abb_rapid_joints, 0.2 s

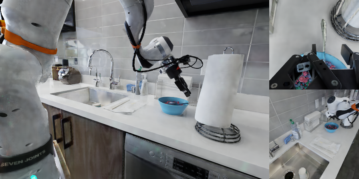R joints -23 23 29 -106 -60 125 -75, 680 -80 296, 25 -56 -79, -91 -41 0, 50. Camera 19 -429 460, 62 75 -21, 78 -63 3
MoveAbsJ [-22.7,22.7,28.7,-106.3,-59.7,124.8,-74.6], vmax, fine, tool0;
g_MoveTo 50.3;

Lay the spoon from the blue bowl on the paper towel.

MoveAbsJ [-22.9,23.3,28.3,-106.4,-60.7,125.4,-74.1], vmax, fine, tool0;
